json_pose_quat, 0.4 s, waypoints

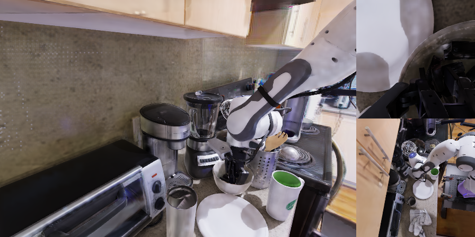R 481 -58 43, -10 17 -98, 78 -59 -18, 28. Camera 281 488 524, 63 -69 -36, -74 -68 1
{"arm": {"position": [0.481, -0.058, 0.043], "rotation": [0.097, -0.892, -0.441, 0.009], "gripper": 0.028}}

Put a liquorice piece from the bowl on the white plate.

{"arm": {"position": [0.488, -0.055, 0.036], "rotation": [0.091, -0.891, -0.445, 0.006], "gripper": 0.000}}
